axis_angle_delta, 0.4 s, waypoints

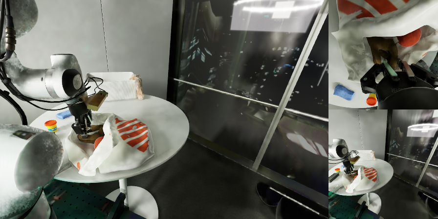R 348 186 58, 6 -3 -100, -90 -43 -5, 44. Camera -60 -342 488, 84 32 -44, 38 -92 6

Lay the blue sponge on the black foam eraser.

position: -0.2 1.4 9.9; rotation: -0.14 0.25 0.96 0.5; gripper: 4.3
